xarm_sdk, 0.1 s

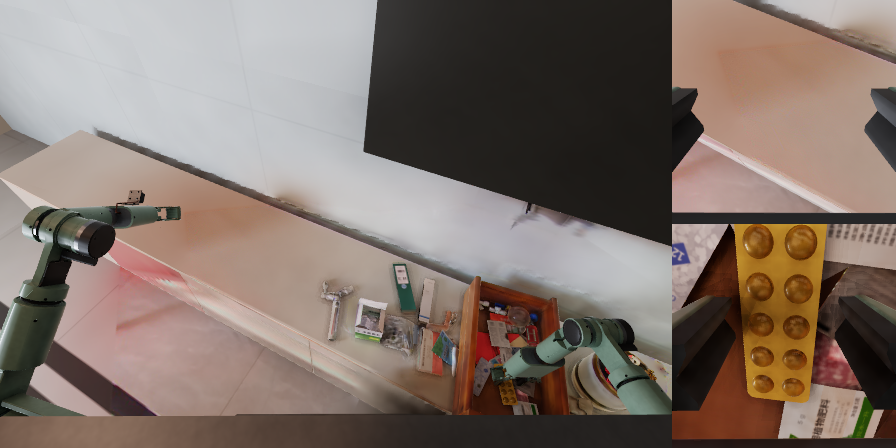R 357 -495 44, -1 0 -100, -3 -100 0, 50. L 670 439 391, 72 -2 -69, 0 -100 2, 75. Base. Camera 103 0 1000, 66 -1 -75, -1 -100 1
right.set_servo_cartesian([356.9, -495.1, 44.5, 180.0, 0.4, -1.7])
right.set_gripper_position(564)
left.set_servo_cartesian([670.1, 438.7, 391.0, 178.0, -46.3, 1.2])
left.set_gripper_position(850)
base.move(0.0, 0.0, 0.0)

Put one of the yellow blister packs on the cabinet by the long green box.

right.set_servo_cartesian([356.6, -494.4, 41.9, 180.0, 0.4, -1.7])
right.set_gripper_position(587)
left.set_servo_cartesian([670.1, 439.0, 390.9, 178.1, -46.3, 1.2])
